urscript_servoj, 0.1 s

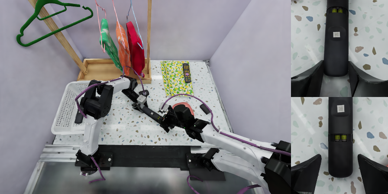R joints 39 76 27 3 -12 -12, 218 -91 40, 39 59 -71, 83 -56 -1, 68. L joints -23 137 96 -71 62 112, 304 31 20, -50 -75 -44, -83 55 2, 46. Camera 29 26 703, 47 0 -88, 1 -100 0
servoj([0.6763, 1.3240, 0.4670, 0.0502, -0.2066, -0.2148]) # right
rq_move(54) # right
servoj([-0.3997, 2.3841, 1.6833, -1.2306, 1.0754, 1.9534]) # left
rq_move(117) # left

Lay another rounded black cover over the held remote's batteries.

servoj([0.6091, 1.2151, 0.5119, -0.0723, -0.3509, -0.3048]) # right
rq_move(51) # right
servoj([-0.3968, 2.3240, 1.6279, -1.1801, 1.0845, 1.8981]) # left
rq_move(254) # left
